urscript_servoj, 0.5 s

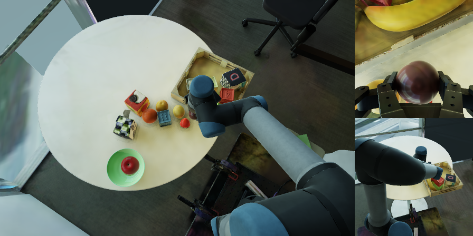R joints -225 -79 122 -133 -90 68, 428 -234 66, 0 0 -100, -92 38 0, 48. Camera 351 57 983, 14 -24 -96, -86 -51 1
servoj([-3.9203, -1.3750, 2.1239, -2.3173, -1.5694, 1.1858])
rq_move(110)

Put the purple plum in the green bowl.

servoj([-3.9176, -1.3999, 2.1083, -2.2780, -1.5694, 1.1883])
rq_move(228)
